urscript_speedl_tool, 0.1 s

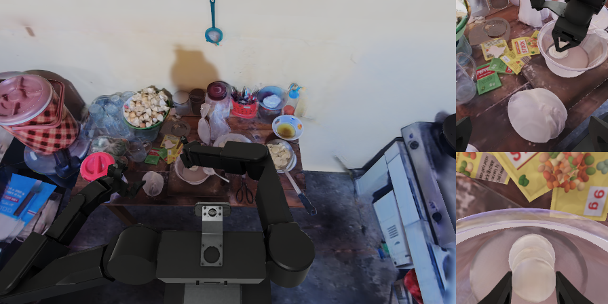R -148 1146 617, -7 99 14, 87 0 49, 36. L -359 991 474, 49 57 66, 80 0 -60, 99. Camera 1219, 1 86 51, 100 -1 0

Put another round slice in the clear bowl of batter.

speedl(in_tool([0.016, 0.027, 0.011, -0.14, 0.07, -0.05]), a=5) # right
rq_move(170) # right
speedl(in_tool([0.000, 0.000, 0.000, 0.00, 0.00, 0.00]), a=5) # left
rq_move(2) # left
